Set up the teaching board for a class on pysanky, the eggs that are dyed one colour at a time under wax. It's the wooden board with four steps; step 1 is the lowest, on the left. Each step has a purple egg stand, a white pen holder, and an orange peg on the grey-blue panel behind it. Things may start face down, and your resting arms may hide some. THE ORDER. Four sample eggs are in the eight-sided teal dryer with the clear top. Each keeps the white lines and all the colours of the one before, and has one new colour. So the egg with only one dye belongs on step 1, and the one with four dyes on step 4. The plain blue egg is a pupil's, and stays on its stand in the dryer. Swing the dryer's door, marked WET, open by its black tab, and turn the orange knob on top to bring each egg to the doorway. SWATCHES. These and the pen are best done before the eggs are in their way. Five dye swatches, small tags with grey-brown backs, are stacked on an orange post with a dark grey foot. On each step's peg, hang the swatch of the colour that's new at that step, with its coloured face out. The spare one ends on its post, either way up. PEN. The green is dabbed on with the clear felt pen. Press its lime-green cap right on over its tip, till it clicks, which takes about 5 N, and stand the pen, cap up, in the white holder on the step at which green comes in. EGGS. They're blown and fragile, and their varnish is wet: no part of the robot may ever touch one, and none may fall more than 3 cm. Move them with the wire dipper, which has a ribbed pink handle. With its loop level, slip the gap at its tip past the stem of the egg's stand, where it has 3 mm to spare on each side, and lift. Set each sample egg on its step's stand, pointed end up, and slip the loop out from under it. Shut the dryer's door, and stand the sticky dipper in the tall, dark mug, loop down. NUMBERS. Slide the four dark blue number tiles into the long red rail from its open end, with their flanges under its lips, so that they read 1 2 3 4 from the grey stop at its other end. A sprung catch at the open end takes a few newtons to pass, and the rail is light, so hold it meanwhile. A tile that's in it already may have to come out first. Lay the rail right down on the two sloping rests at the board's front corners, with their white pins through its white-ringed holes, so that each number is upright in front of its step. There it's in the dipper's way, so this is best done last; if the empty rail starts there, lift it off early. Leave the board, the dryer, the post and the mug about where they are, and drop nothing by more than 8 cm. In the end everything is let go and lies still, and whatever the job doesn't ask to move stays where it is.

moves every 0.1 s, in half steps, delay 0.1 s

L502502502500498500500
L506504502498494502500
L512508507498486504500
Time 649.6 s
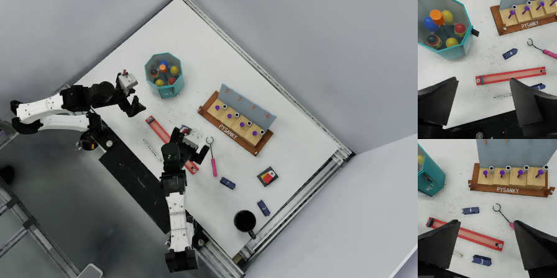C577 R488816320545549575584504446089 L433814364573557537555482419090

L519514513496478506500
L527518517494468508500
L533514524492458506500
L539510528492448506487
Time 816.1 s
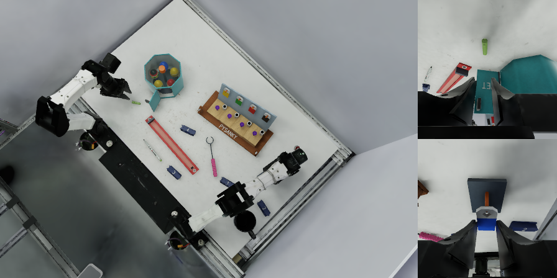C577 R567864287502600499558498419029 L409855379514599495520502598027

R502508502
R502508502
R502508502
R502508502
R502508502
R500508502
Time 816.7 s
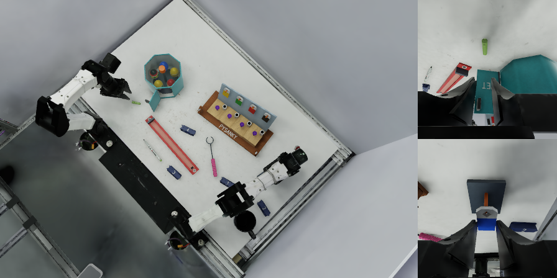C577 R567864287502600499558498419029 L409855379514599495520502598027

R500508502
R498508502
R500508502
R500506500
R500506502
R500506500
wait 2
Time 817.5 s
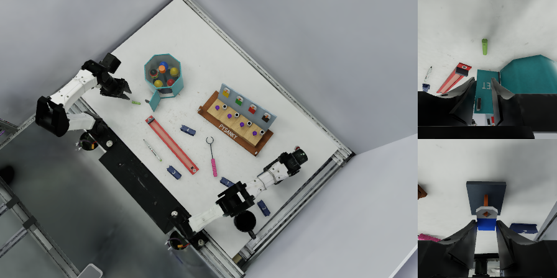C577 R567865287501600499558498419029 L409855379514599495520502598027

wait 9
R500500500
R500504500
R500512502
R500522502
R500530502
R500532502
R500528502
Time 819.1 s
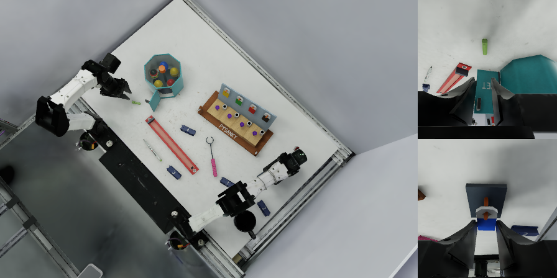C577 R567867287501600499558499419029 L409855379514599495520502598027

R500528502
R500528502
R500530502
R500528502
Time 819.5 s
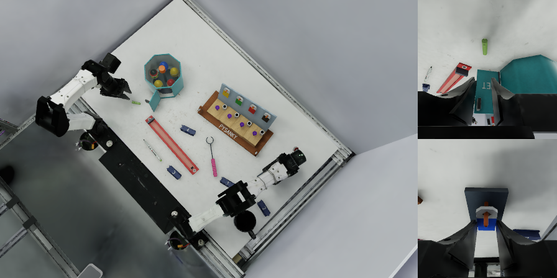C577 R567870287502600499558499419029 L409855379514599495520502598027

R500526502
R500522502
R500518502
R498518500
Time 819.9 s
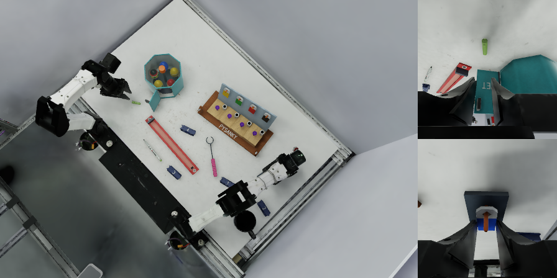C577 R567871287502600500558498419029 L409855379514599495520502598027

R498518500
R498516500
R498516500
R498510500
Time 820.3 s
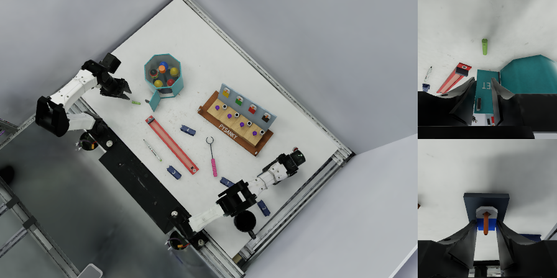C577 R567873287502600500558499419029 L409855379514599495520502598027

hold
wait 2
L502508500
L504518500
L504534500
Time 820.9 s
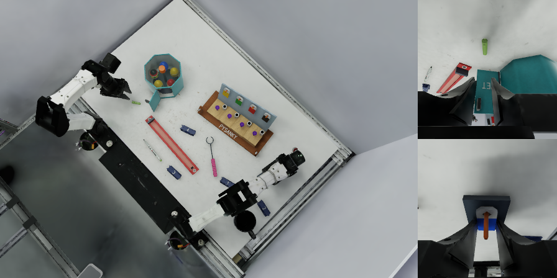C577 R567874287501600499558499419029 L409855379514599495520502598027

R500500500 L504548498
L508556500
L512556503
R500500500500500500516 L514546507
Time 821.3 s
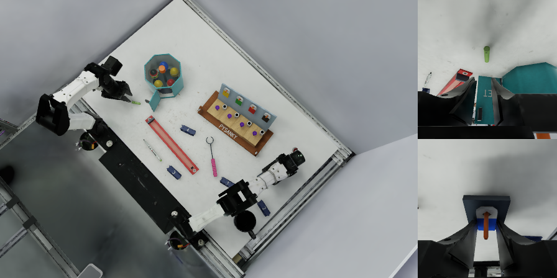C577 R567874287501600499558499419029 L409861378513599494521504598027

R500500500500500500516 L512534509
R500500500500500500515 L510520509
L508512506
L504508502
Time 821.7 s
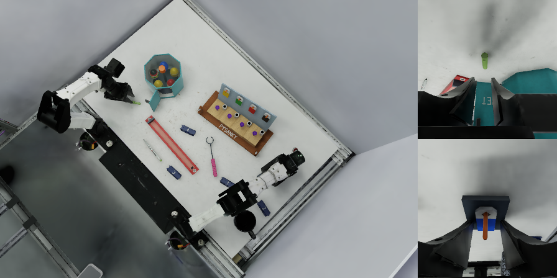C577 R567874287502600499558498419044 L410866379514599495521502598027

L502508498
L500508496
L500508496
R500494502 L500508496
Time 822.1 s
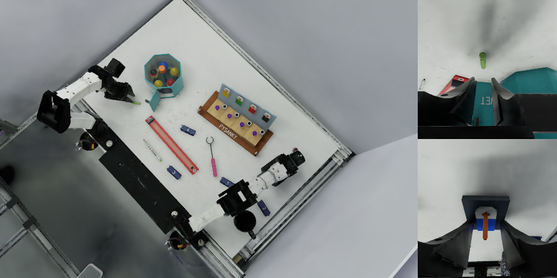C577 R567874287502600499558498419044 L410866379514599496521501598027

R500492502 L500504500
R500480500
R500468500
R496452502
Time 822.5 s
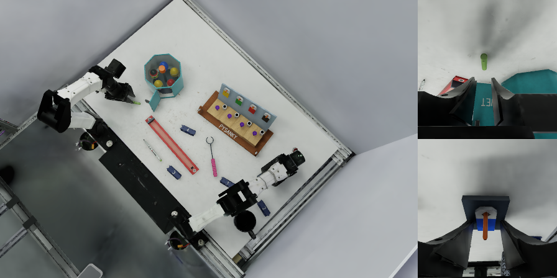C577 R567874287501600499558498419044 L410867379514599495520502598027

R494436504500498498500
R479428511502492498500
R463422512502486498500
R439424521502478496500
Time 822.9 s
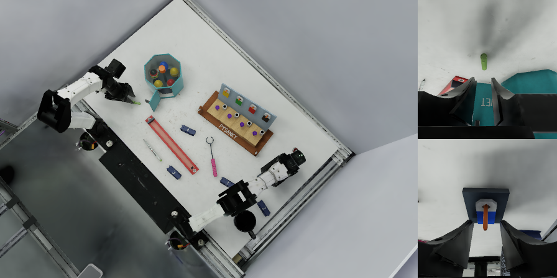C577 R566871286499600497559498419044 L410867379514599495520502598027

R420422530504468494500
R427436524504470494500
R427452526504468494500
R429468522504470494500
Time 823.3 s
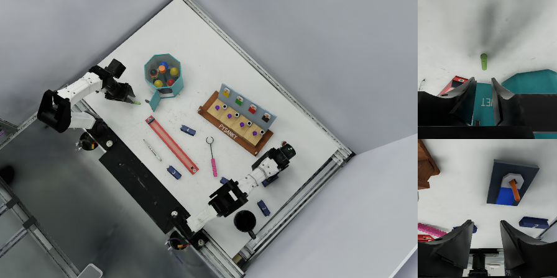C577 R555864289500600497568498427044 L410867379514599495520502598027

R417476524504466496500
R441474527506472494500
R442470531508470492500
R440472531508472492500
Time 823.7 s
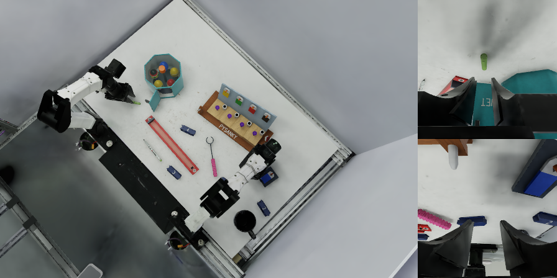C577 R543863292498600496578499437044 L410867379514599495520502598027

R422476530506468494500
R434474529508472494500
R434474531508470492500
R434476529508470494500
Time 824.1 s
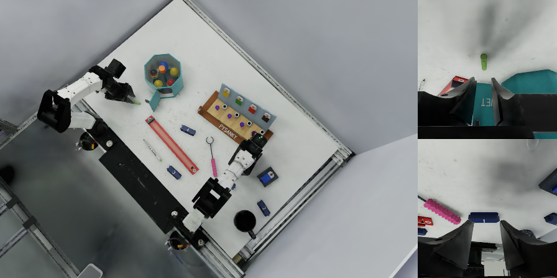C577 R532863295499600496586499449044 L410867379514599495520502598027

R420480530508466494500
R435478527508472494500
R433478527508472494494
R435478527508472496493
